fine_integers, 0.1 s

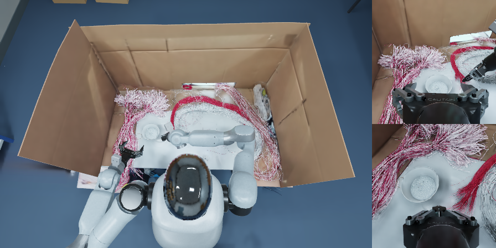R 400 174 85, 31 37 -87, 52 -84 -17, 3. L 305 319 229, 79 -22 -56, -28 -96 -1, 101. Camera -17 3 1393, 36 1 -93, 3 -100 0
40027,17372,8462,-26959,-7016,-5892,291,30491,31936,22863,26471,-3800,13978,10100

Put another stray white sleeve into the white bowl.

41511,23405,7455,-25773,-8072,-6999,0,30491,31936,22863,26471,-3800,13978,10100
